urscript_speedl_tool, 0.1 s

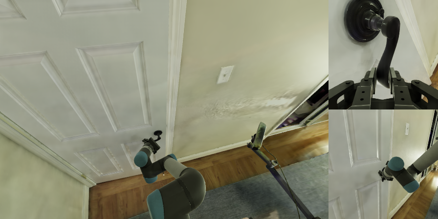R -91 1066 532, 15 69 71, 68 45 -58, 18. Camera 1117, 0 78 62, 100 0 0

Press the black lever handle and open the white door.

speedl(in_tool([-0.015, 0.028, -0.050, 0.03, -0.13, 0.27]), a=5)
rq_move(255)
